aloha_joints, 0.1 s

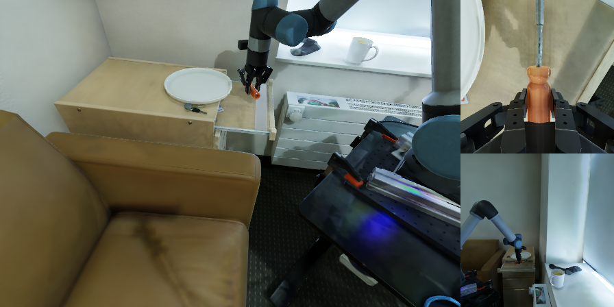R joints -193 -54 107 -143 -90 13, 603 4 19, 0 1 -100, -42 -91 0, 27. Camera 121 629 469, 47 -51 -72, -69 -72 6
[-3.361, -0.942, 1.862, -2.490, -1.569, 0.219, 0.32]

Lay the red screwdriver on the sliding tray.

[-3.362, -0.939, 1.861, -2.492, -1.568, 0.218, 0.00]
